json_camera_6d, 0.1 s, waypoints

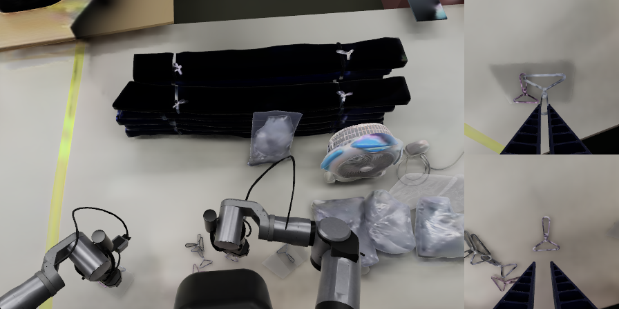R -6 322 1222, 1 44 90, 93 32 -17, 21. L -390 396 1192, -2 47 88, 85 47 -23, 11. Camera 1299, -1 -44 -90
{"right": {"position": [-0.006, 0.322, 1.222], "rotation": [0.366, -0.835, 0.410, 0.931, 0.324, -0.171], "gripper": 0.021}, "left": {"position": [-0.390, 0.396, 1.192], "rotation": [0.520, -0.749, 0.411, 0.854, 0.469, -0.225], "gripper": 0.011}}

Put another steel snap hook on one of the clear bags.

{"right": {"position": [0.014, 0.310, 1.256], "rotation": [0.366, -0.835, 0.410, 0.930, 0.324, -0.172], "gripper": 0.021}, "left": {"position": [-0.399, 0.407, 1.215], "rotation": [0.521, -0.747, 0.412, 0.853, 0.473, -0.221], "gripper": 0.000}}
